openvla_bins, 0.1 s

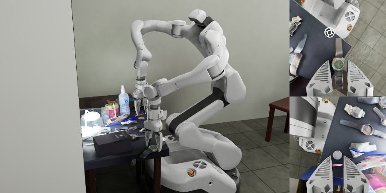R -24 110 2132, 0 94 35, -87 17 -47, 45. L 51 282 1736, 1 94 35, 76 22 -61, 72. Camera 877, 0 -94 -34

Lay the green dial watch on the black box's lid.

128 128 128 128 128 128 100 128 128 128 128 128 128 154
